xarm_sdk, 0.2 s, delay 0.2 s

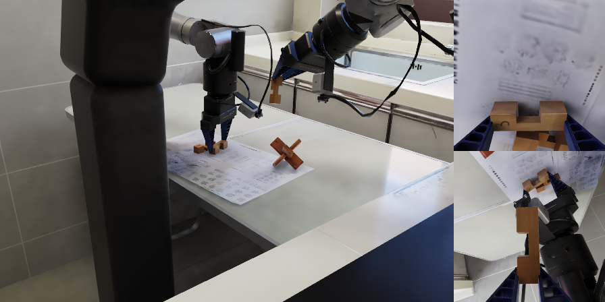R 322 -52 221, -14 72 -68, -96 7 27, 19. L 252 106 16, 0 0 -100, -90 -43 0, 64. Camera -344 -830 451, 52 77 -38, 83 -56 0
right.set_servo_cartesian([322.4, -52.4, 221.4, 158.2, 43.3, -109.6])
right.set_gripper_position(154)
left.set_servo_cartesian([252.3, 105.6, 16.2, -179.9, -0.1, -64.3])
left.set_gripper_position(528)

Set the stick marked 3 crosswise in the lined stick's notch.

right.set_servo_cartesian([322.4, -52.4, 221.3, 158.2, 43.3, -109.5])
right.set_gripper_position(0)
left.set_servo_cartesian([250.4, 105.2, 26.4, -179.9, 0.0, -64.8])
left.set_gripper_position(193)
